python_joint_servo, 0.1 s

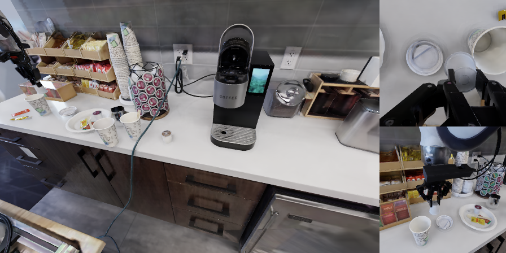R joints 18 35 26 -85 -18 117 48, 558 440 191, 2 1 -100, 0 100 1, 31. Camera 57 -590 495, 75 26 -61, 31 -95 -3
arm.servo_j([0.311, 0.606, 0.459, -1.487, -0.312, 2.048, 0.830])
arm.gripper.move(0.031)

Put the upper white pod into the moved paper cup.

arm.servo_j([0.382, 0.709, 0.450, -1.331, -0.326, 1.971, 0.860])
arm.gripper.move(0.000)
